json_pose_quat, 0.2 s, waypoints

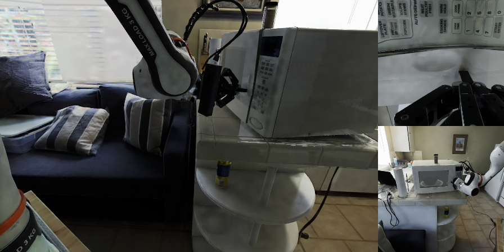R 621 -176 717, 80 -59 -11, -8 7 -99, 0. Camera 22 -376 863, 75 51 -43, 58 -82 3
{"arm": {"position": [0.621, -0.176, 0.717], "rotation": [0.302, -0.332, 0.668, -0.594], "gripper": 0.000}}

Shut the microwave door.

{"arm": {"position": [0.635, -0.184, 0.712], "rotation": [0.305, -0.344, 0.666, -0.587]}}
